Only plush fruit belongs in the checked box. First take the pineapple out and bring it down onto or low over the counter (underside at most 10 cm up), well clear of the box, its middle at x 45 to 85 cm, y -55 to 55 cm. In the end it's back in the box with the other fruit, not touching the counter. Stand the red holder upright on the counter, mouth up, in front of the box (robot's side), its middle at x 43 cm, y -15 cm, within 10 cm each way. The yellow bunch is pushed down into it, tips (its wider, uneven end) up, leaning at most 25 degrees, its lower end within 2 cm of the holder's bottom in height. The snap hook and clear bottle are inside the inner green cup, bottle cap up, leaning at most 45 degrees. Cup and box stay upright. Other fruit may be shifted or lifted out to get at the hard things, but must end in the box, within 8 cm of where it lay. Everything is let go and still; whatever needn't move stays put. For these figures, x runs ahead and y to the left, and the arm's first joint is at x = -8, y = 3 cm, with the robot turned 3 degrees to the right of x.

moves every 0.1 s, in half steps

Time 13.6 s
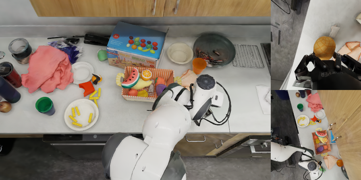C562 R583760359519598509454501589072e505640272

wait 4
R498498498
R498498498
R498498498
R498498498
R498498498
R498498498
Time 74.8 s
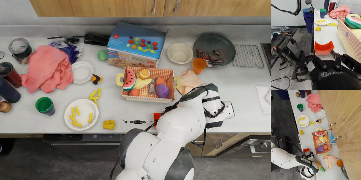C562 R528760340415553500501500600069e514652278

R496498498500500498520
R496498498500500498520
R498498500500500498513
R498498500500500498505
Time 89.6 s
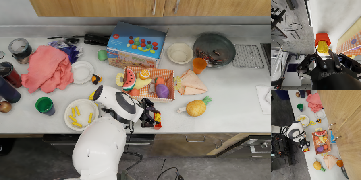C562 R527744340571571497503502600051e478621250

R502526504
R502526504504496504490
R502528504504496504490
R502530502
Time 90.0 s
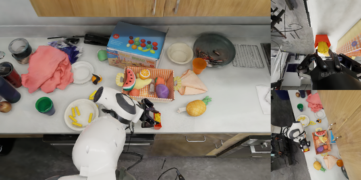C562 R528746340571571498502501600051e477622251

R500528500
R500522498
R500518498
R500512498
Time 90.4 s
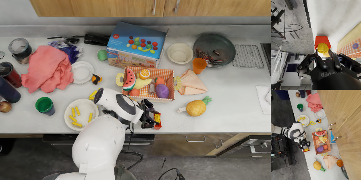C562 R528748340571570498502501600051e477623252

R500510498
R500510498
R500510498
R500510496
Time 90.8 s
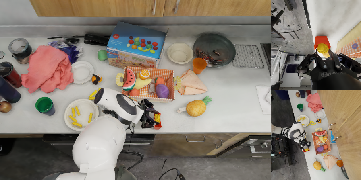C562 R528748341570571499501500600051e477623252

R500508496
R498504496
R496502498
R494498497
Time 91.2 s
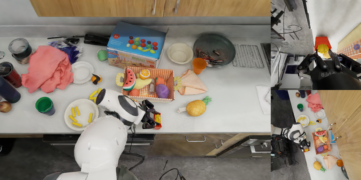C562 R528749340569572499501500600051e477623253

R496498500
R496498500
R500496498
R500496498
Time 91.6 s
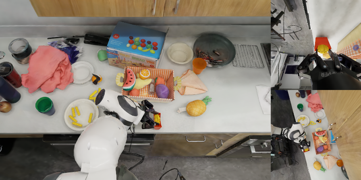C562 R528750340569572500501500600051e477623253

R500496498
R500496498
R500496498
hold
R500498498500502500514
R500500498498502500511
R500500498498502500511
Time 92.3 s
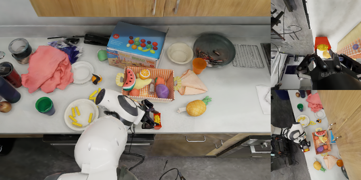C562 R528749340569572500501500600059e477622252

R500500498498500500506
hold
hold
hold
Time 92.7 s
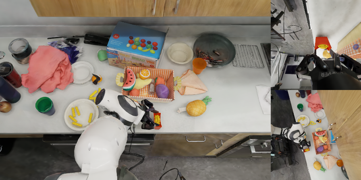C562 R528749340569572499501500600062e477622252

hold
hold
hold
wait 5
R476470501
